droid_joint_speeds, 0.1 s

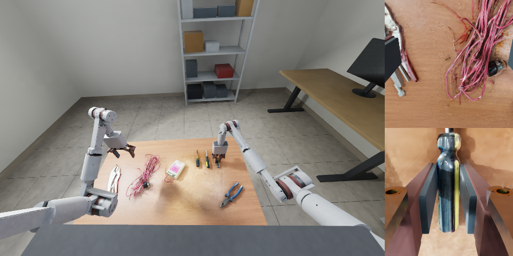R joints 141 -93 -116 -51 18 99 20, 600 -143 18, 0 -1 -100, 4 -100 1, 17. L joints -113 -86 103 -112 -12 133 -20, 527 400 188, 1 0 -100, 1 -100 0, 78. Torso joints 601. Base. Camera 114 0 816, 71 3 -70, 1 -100 -3

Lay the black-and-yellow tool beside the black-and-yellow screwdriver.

[0.00, 0.00, 0.00, 0.00, 0.00, 0.00, 0.00, 0.41, 0.00, 0.00, 0.00, 0.00, 0.00, 0.00, 0.00, 0.00, 0.000, 0.000, 0.000, 0.00]
